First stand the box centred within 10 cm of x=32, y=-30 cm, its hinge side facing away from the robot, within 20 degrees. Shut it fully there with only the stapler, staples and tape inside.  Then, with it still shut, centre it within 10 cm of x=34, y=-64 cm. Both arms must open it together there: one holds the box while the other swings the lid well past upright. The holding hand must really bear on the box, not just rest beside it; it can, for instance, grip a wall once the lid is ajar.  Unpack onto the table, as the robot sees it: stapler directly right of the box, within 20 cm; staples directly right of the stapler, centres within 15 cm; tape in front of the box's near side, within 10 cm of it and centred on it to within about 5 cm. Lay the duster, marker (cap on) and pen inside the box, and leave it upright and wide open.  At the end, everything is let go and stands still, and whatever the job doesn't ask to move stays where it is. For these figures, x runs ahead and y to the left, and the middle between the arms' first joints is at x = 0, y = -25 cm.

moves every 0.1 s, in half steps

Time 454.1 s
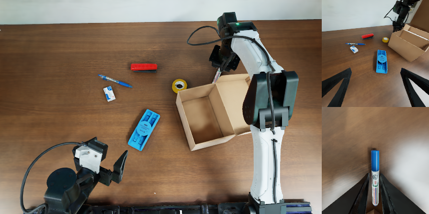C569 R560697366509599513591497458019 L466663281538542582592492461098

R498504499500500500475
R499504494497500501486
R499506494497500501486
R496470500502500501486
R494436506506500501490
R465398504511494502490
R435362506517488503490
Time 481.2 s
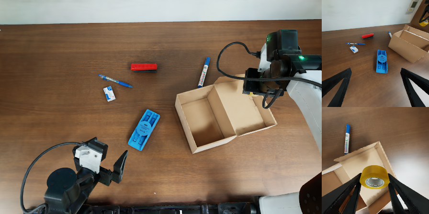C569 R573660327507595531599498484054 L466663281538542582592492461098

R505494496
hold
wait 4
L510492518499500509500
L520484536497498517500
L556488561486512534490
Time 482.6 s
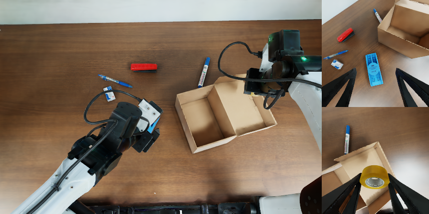C569 R574660327507595531599498483054 L493664301536578550574508434077

L629466595481558531489
L635468594480562525492
L635468594479564518489
L637470595480564513492
L623500586482556506492
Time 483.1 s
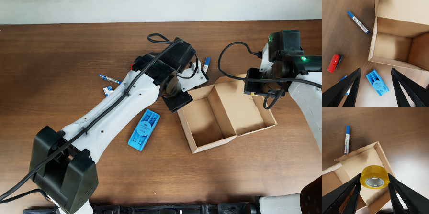C569 R574660327507595531599498483054 L518661321531593518545502411060

L611534579487546501495
L570582543491530499500
L536612518497516498500
L512594496497508498500
L500580481491506504500
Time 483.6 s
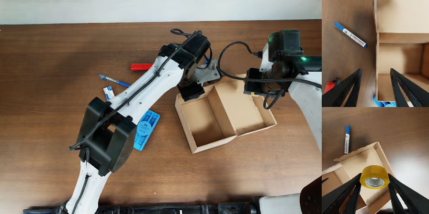C569 R574660327507595531599498483054 L529675331533594511532500405057

L496554488493502503500
L497540498497500501500
L495530497
L496522495
L496520495
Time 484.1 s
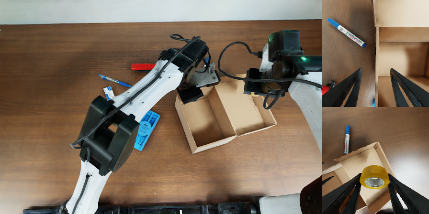C569 R574660327507595531599498483054 L529679330533594511532500405057

L496518495
L497518493
L497518493
L499516494
L499512497
L499510497
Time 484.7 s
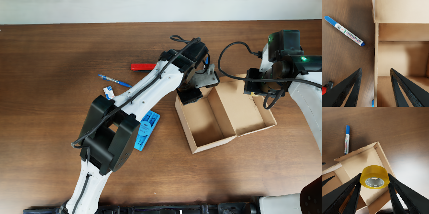C569 R574660327507595531599498483054 L528681330532594510532499405057

L499506497
hold
hold
hold
L500492507501502498473
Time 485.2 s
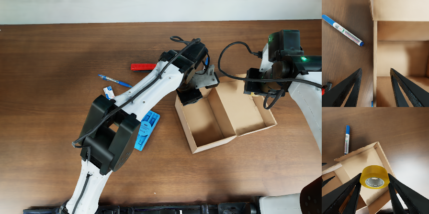C569 R574660327507595531599498483054 L528681330532594509532498405050

L501486513504502498473
L500484514503502499460
L500482514504500498469
L499482516504498498488
L499484516504496498495
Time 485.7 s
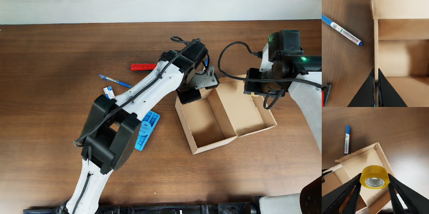C569 R574660327507595531599498483054 L528682329532594508530498405006

L490478515506482499495
L479470515507470500495
L465468507504452500495
L451466495504438500495
L445464487504430500495
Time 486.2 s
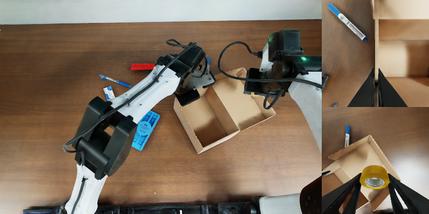C569 R574660327507595531599498483054 L525682329530594515547499412006

L441462482504424500495
L444462479506422499495
L447460479506422499495
L452462475508422498495
L459460475509422496495
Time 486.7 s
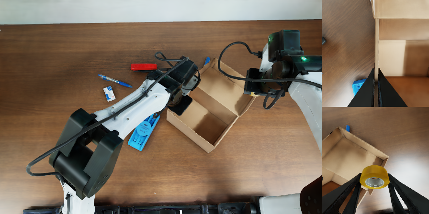C569 R574660327507595531599498483054 L515682322520595524580498440006

L463460472511422497495
L466460472512422496495
L470464469512426496495
L471466468511428497495
L475466475511440497495
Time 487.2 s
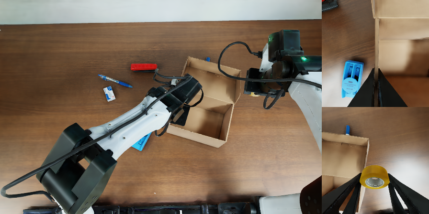C569 R574660327507595531599498483054 L511682313508595529597500475006

L479466477513450499495
L487478487510468499495
L495488490507482500495
L495488497504490500495
L495488497504492500495
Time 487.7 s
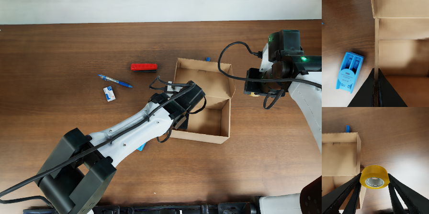C569 R574660327507595531599498483054 L510682310504595531599500488006

L497488498504494500495
L495488497504494500495
L495488497504494500495
L495488497504494500495
L497488498504496500495
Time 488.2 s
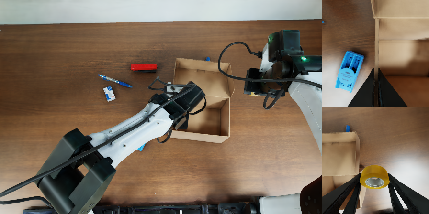C569 R574660327507595531599498483054 L510682309504595531600500490006

L498488499
L499488502
L498488503
L498488503
L498488503
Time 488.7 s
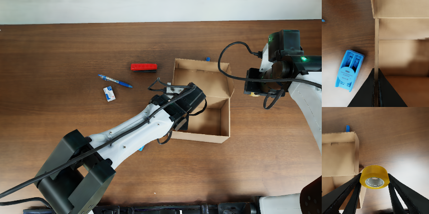C569 R574660327507595531599498483054 L509682309503595532600500491006

L498490503
L500490504
L501492506
L502494504
L502496504
L502496504
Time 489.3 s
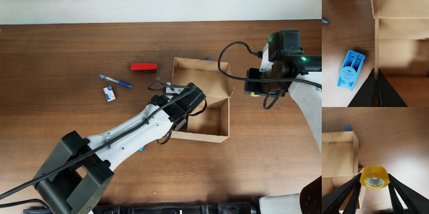C569 R574660327507595531599498483054 L509681309502594533600501491006

L503496502
L503498502
L503498502
L503498502
L503498502
L503498502
L503498502
R493476500500488493490 L503498502501500498531
R487452499499476487490 L503496502501500498531
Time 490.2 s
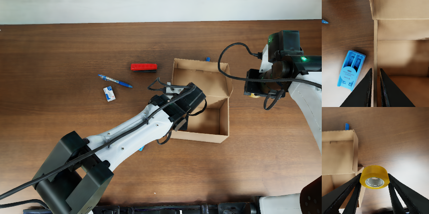C569 R574660325507596528599497484054 L509680309503594533600501491025

R472452496492452479490 L503498502500500500520
R458458502491430473490 L502504501
R449482494485416472490 L506478506501500498500
R447500491482412472490 L511450509
R444506491481410474490 L497408517502498497500
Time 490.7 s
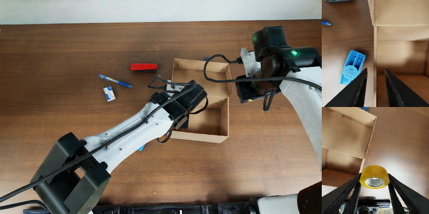C569 R566655320509597522597487521054 L509678309502595532600501491035

R443510490477408476490 L485376524503494495500
R443512490478408479490 L442414537501488494510
R441512489478408482490 L406466552499480494510
R439512485476408485490 L373522555494474501512
R436512486477408488490 L368552552491472504508
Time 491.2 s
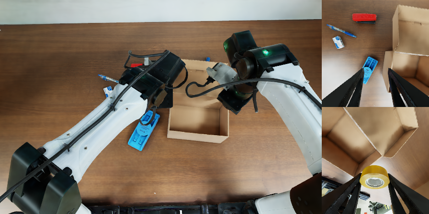C569 R554657313510599511565486575054 L494663320502593536600496505050

R433514486476408492490 L365570546490472505512
R431514483476408497490 L365580546487472506509
R431520483475412499490 L365580543487472506512
R432528484477418500490 L366584544487472506509
R454540490485446502490 L373596537485472505511
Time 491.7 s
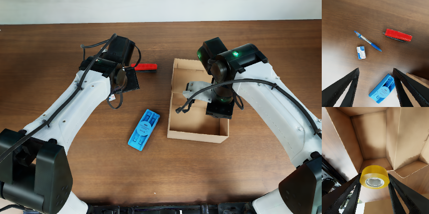C569 R543660308511599501519496598054 L466669334493593537596495528070

R479548496491472504490 L379606531485474502507
R493540496493488503490 L419630509483482504500
R494530491493492500490 L456650487482492503500
R490516496494494501490 L487634468479498503500
R491514499494494501490 L496606462479502503500
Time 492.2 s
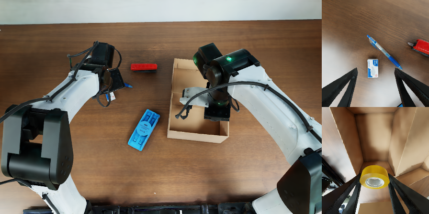C569 R543664307510599500513498599054 L453687340489593535592496539074

R491512499494494501490 L499572471486500503500
R491512499496494502490 L501556475490498505500
R491512499496496502490 L499554471488498504500
R494512499 L497552470485498505500
R497512498 L496550472485498505500
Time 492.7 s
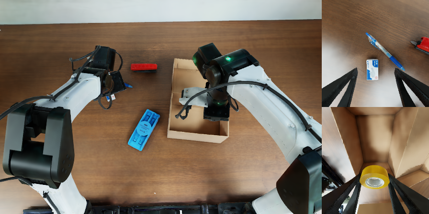C569 R542665308509600500512499599054 L453689339489592537592496538074

R498508499 L495548474485498505500
R498504499 L495548474485498505500
L496540476488498504500
L498524485493498503500
L499508494
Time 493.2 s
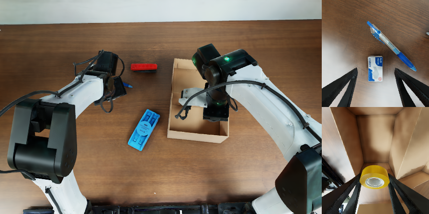C569 R542666307509600499511500599054 L453694336487594531592500539074

hold
hold
hold
R501516503
R501534506500498500490
R503572507
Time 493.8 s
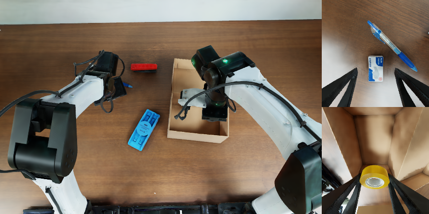C569 R541670309508600501511498599054 L453695336486594531592500540074

R507600507498496496490
R510602499495498497490
R513590494495500497490
R510574495
R509568496
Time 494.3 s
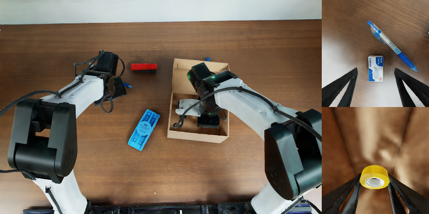C569 R541690309508600500509499600054 L453695336486594531592500540074

R509552494497500498490
R504538493
R504518498
R504506500
R504500500
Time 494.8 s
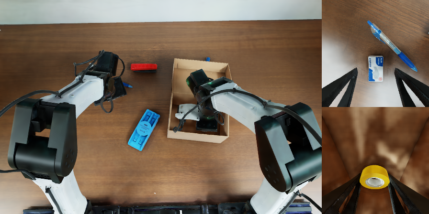C569 R541696308509600499509500600054 L453695336486594531592500540074

R503500502
R503500502
R503500502
R503500502
hold
R502498501498498499514 L500508500501500498489
R502498501500498500512 L499516502501500498489
R501498503500498500509 L499522497498500499486
R502500501 L497524493496500500492
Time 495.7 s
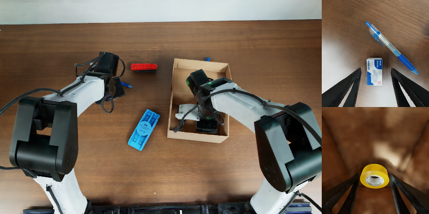C569 R541696308509600499509501600066 L453697337487594532592500540058

R499476509504500500500 L497516493
R494454517508500503500 L497508493
R493432519508500503500 L499504494
R492410524511500505500 L499506494
R492380524515500507500 L497506493
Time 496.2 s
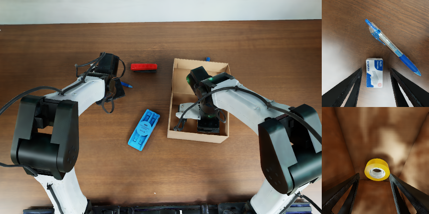C569 R542690307511599495508504600066 L453697337487594532592500540057

R492360521515500507500 L497506493
R491340525515502510500 L499506494
R493332526516502512500 L500506493
R513348551520510524500 L500504493
R534368573525516535500 L500504493
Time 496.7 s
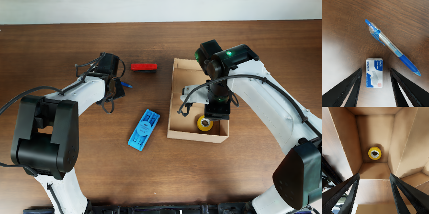C569 R544664311506600498512501599066 L453697337487594532592500540057

R562410597525526544500 L501504494
R573442607521530549500 L501504494
R579460608518532551500 L501504494
R578474605512530552500 L500504493
R565492592511524542500 L500504493
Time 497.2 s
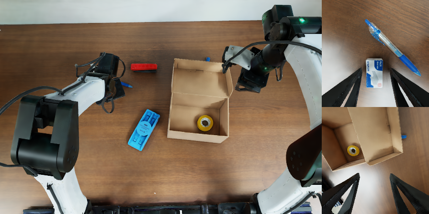C569 R564656332480597510539498592066 L453697337487594532592500540057

R552502582514518535500 L500506493
R520518548508508521500 L501504494
R497528520503502511500 L501504494
R488516504501498506500 L501504494
R489510495 L500506493
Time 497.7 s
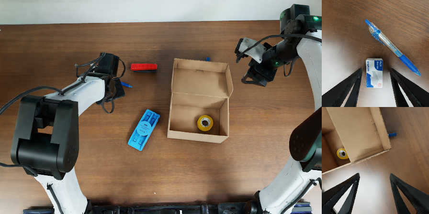C569 R570661339472595514545500589066 L453697337487594532592500540057

R489502498 L500504493
R491500499 L500504493
R491498499 L501504494
R491498499 L501504494
R493498500 L500504493
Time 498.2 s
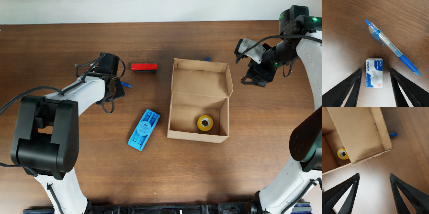C569 R570661339471595514545501589066 L453697337487594532592500540057

R494496501 L500506493
R496496500 L501504494
R497498501 L501504494
L500504493
L500504493
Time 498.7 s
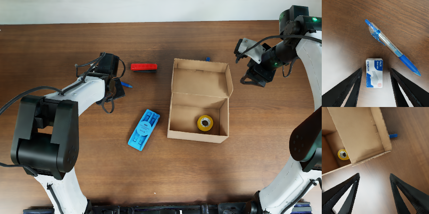C569 R569661339470594514545501589066 L453697337487594532592500540057

L501504494498500499460
L501502494498500499460
L501504491497500498478
L501506491496500500485
L503456499499502497485
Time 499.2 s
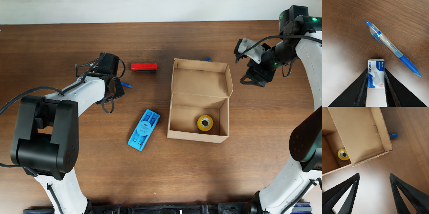C569 R569661339470594514545501589066 L453697337486594532592500540030

L505406508504502498485
L521356511506512499490
L538312533515522498490
L572306540521546497490
L600326525517566496490
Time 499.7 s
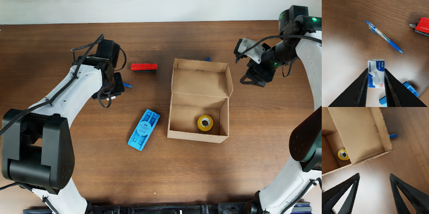C569 R569661339470594514545501589066 L458679331489597522596504527030

L618366503509580496490
L621392495506586494490
L620408492504586493490
L621416491504588493490
L622420489506588490490
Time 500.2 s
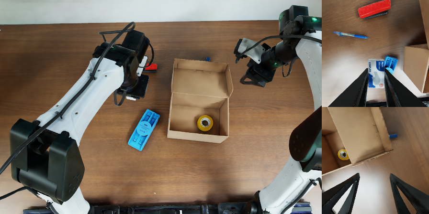C569 R569661339470594514545501590066 L481666325502599516596502474030

L624426486506588490490
L623430485507588488490
L624430483508588486490
L625428481511588483490
L626426480512588481490
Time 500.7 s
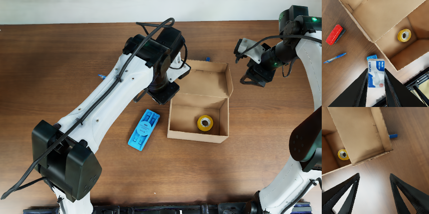C569 R569661339470594514545501590066 L502657318514599509572497430030

L625426477514588481490
L625428474517588477490
L624428471519588477490
L625428470520588475490
L626448472520584475490
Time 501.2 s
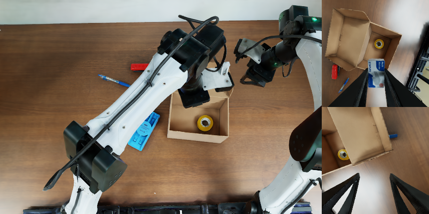C569 R569661339470594514545501590066 L528647311528596501519496402030

L625470474520580475490
L589534482511554483490
L553586491503532492490
L514602500497512501490
L494586506496502502490
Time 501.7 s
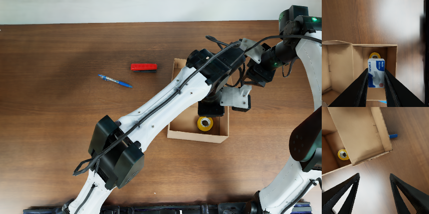C569 R569661339470594514545501590066 L542661308532595495492498400030

L496536510
L497502512
L503482514506500494490
L503480514506500494490
L504480512506502494490
L504480512506502494490
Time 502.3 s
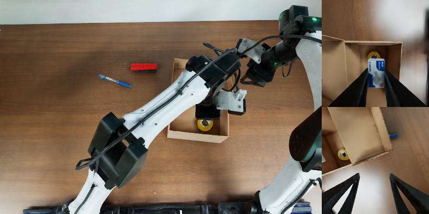C569 R569661339470594514545501590066 L541668307530595493492495400030

L504480512504500493490
L504482512504500493490
L505482508503500495490
L505482503
L506482501
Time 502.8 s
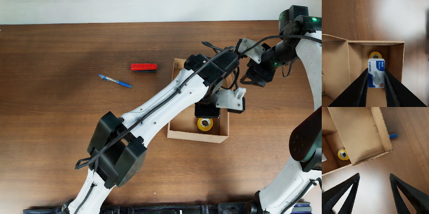C569 R569661339470594514545501590066 L541668309531595494491497400030

L506484501
L503488499
L501492498
L499496497
L501494498
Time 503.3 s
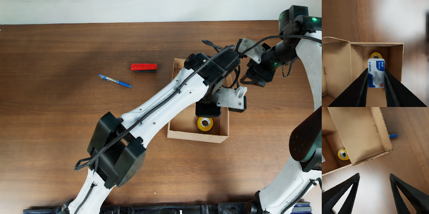C569 R569661339470594514545501590066 L541666309532594495491497400030

L501496498
L501496498
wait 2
L503506499
L503516499504500498490
L506552499
L499588490
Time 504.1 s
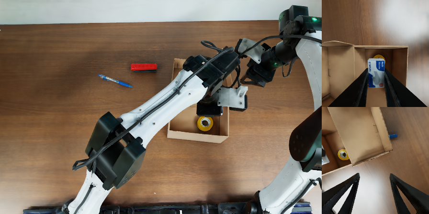C569 R569661339470594514545501590066 L543669311537593499491502400030

L492608483493500507490
L488610481492500509490
L490602482492500509490
L488604481491500511490
L487594480491500511490
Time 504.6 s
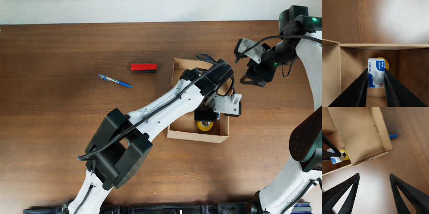C569 R569661339470594514545501590066 L544680311538592500491504400030

L485590479490500513490
L483578478487500513490
L485568479490500513490
L487564480490500513490
L487562480490500513490
